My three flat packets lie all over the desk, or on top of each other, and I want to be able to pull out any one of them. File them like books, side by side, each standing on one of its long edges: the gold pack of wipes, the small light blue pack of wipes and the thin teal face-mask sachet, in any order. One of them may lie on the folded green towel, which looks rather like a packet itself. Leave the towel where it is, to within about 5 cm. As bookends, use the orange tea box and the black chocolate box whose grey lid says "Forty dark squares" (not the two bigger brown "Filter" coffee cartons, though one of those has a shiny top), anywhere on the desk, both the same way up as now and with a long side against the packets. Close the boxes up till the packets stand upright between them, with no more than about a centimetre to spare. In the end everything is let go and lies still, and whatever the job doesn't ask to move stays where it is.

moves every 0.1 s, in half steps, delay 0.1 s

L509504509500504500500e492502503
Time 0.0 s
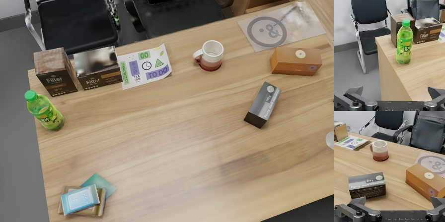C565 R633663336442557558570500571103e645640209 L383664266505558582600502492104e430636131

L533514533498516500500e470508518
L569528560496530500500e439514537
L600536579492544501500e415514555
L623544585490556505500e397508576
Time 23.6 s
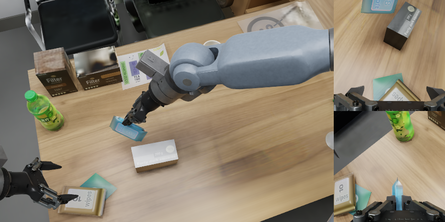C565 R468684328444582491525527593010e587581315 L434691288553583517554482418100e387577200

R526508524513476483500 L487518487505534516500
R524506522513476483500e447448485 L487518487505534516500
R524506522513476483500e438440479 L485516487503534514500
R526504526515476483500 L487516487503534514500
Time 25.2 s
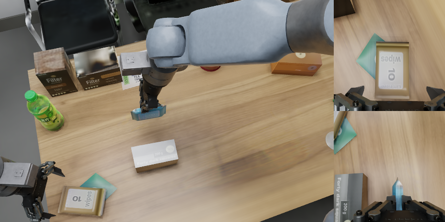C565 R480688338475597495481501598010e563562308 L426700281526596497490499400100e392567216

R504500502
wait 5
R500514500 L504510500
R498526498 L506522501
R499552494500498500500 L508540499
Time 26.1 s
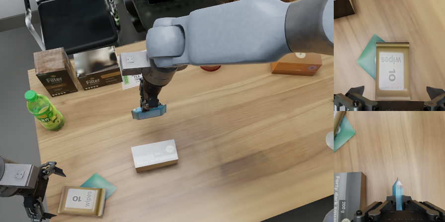C565 R480689339476597495481500598010e562563308 L426702281527596497490500401100e392568217

R497570494 L510552501
R501554492 L508538501
R500552496 L506540501
R498564502e496550528 L508552505
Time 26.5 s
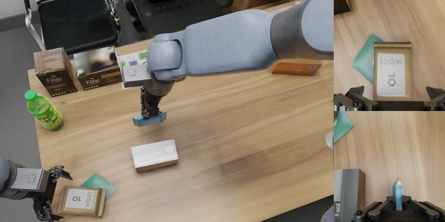C565 R480700338476597495480500598010e560568312 L428710281527596497490500401100e391571222

R500558496e502548526 L506542499
R499542494 L504532500
R494536499 L504534504
R498532498 L502530498
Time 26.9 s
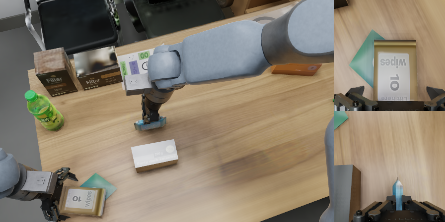C565 R479711338476597495480500598010e560576316 L430719282527596497490500401100e390575228

R500522496 L500520498
R498510502500498500514e507516507 L498508504500498502462
R498506500500498500514e507514507 L498504502500498502462
R496502498498502500510 L500500502500500500472
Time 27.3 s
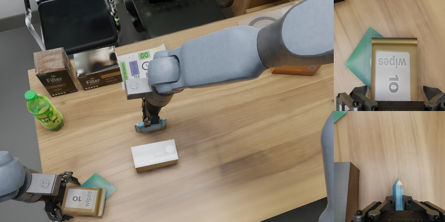C565 R480713338476597495479500598016e559579317 L430722281527596497490500400082e390577230

L500500502500500500490
L500500502500500500492
R498502496 L500500500500500500492
L500500500500500500492
R498486498 L500486500
R500472500 L500470502
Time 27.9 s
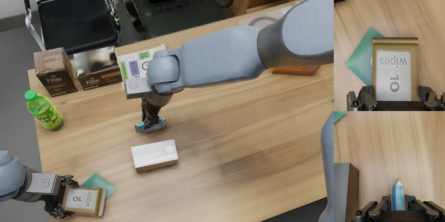C565 R480713337477597494480501598022e560578317 L430721282526596497490500400071e390576229

R500442502 L503452506500494498490
R500420504 L507444507499486494490
R496414502500502504500 L511456511497478490490
R496420500499506506500 L513470515497472486490e498496480
